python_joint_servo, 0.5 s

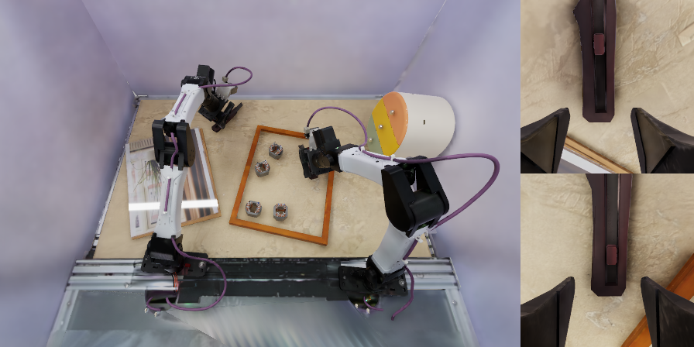R joints 26 107 63 -16 3 4, 369 -130 32, 47 17 -87, 36 -93 1, 61. L joints -2 150 141 -58 12 28, 562 263 42, 34 -23 -91, -54 -84 1, 58. Camera -118 30 856, 48 4 -88, 9 -100 0
right.servo_j([0.460, 1.861, 1.102, -0.273, 0.051, 0.067])
right.gripper.move(0.061)
left.servo_j([-0.038, 2.621, 2.458, -1.020, 0.215, 0.481])
left.gripper.move(0.058)

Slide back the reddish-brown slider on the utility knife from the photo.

right.servo_j([0.459, 1.761, 1.182, -0.441, 0.054, 0.065])
right.gripper.move(0.062)
left.servo_j([-0.034, 2.603, 2.347, -0.917, 0.212, 0.503])
